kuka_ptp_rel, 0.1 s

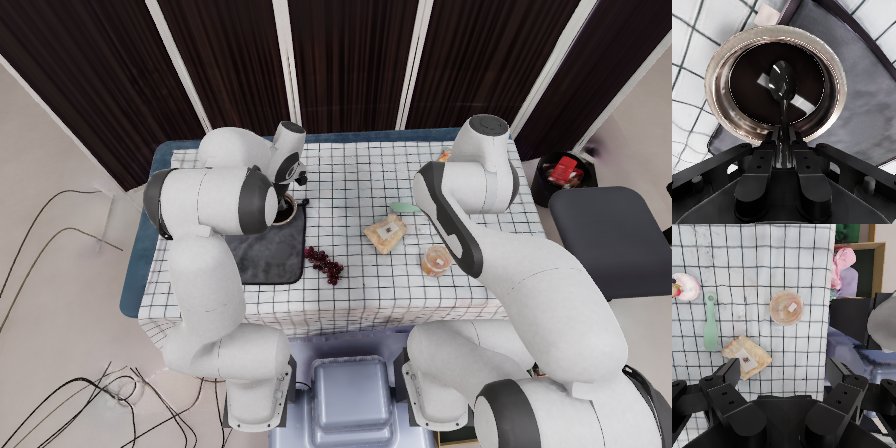R joints 1 -41 -1 -153 0 112 44, 327 -248 301, -1 1 -100, -100 -2 1, 85. L joints -4 22 -3 -122 22 124 -15, 493 245 69, -26 33 -91, -79 -61 1, 8. Camera -141 20 1128, 48 0 -88, -1 -100 -1

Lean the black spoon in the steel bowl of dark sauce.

L: PTP_REL {A1 -0.01, A2 -0.06, A3 -0.02, A4 -0.02, A5 -0.03, A6 -0.06, A7 0.01}
L: GRIP(0.0)
